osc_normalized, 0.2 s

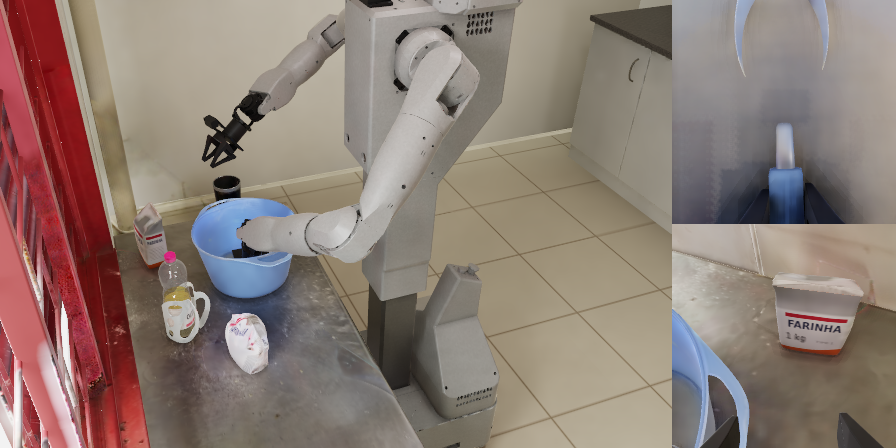R 484 -315 290, 77 28 -58, 34 -94 -1, 44. L 434 -83 26, -1 -41 -91, -100 1 0, 15. Base. Head 0 61. Camera 754 1529 1307, -28 -77 -56, -94 34 0

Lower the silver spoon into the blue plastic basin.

[0.000, 0.000, 0.000, 0.000, 0.000, 0.000, 0.01, 0.029, -0.014, 0.019, -0.011, -0.017, 0.004, 1.00, 0.000, 0.000, 0.000, 0.000, 0.000]
